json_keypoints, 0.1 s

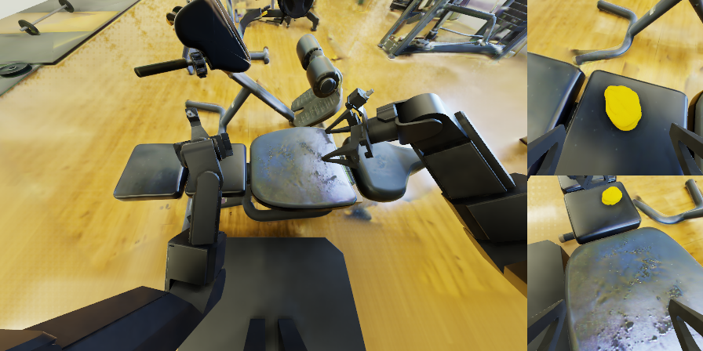R 484 -145 182, 21 72 -66, 96 -29 0, 99. L 530 211 112, 69 30 -66, 35 -93 -6, 99. Base. Camera 217 27 479, 50 0 -87, 0 -100 0
{"right": {"points": [459.0, -230.6, 261.8, 427.5, -127.6, 182.2, 541.5, -161.7, 181.9]}, "left": {"points": [447.9, 174.7, 191.6, 551.5, 155.1, 108.8, 509.5, 266.6, 115.8]}, "base": [0.0, 0.0, 0.000]}

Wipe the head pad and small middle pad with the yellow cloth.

{"right": {"points": [459.0, -230.5, 261.9, 427.5, -127.4, 182.4, 541.5, -161.5, 182.2]}, "left": {"points": [448.0, 174.8, 191.6, 551.4, 154.9, 108.7, 509.5, 266.4, 115.5]}, "base": [9.9, -3.0, 0.000]}
